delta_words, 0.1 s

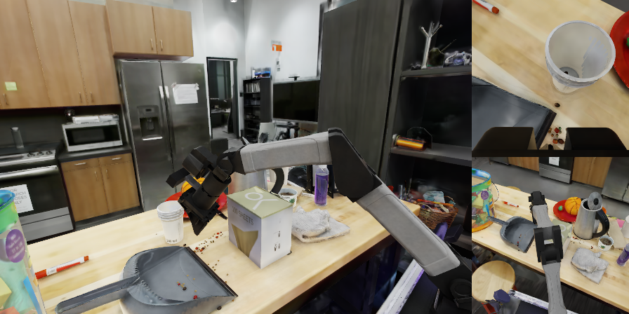R -121 374 563, -57 78 24, 38 -1 93, 5. Camera 449, -1 27 96, 100 4 0

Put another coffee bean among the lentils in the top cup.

R left 24 up 70 away 6 tipaway 4 cw 1 tipleft 10 close 5
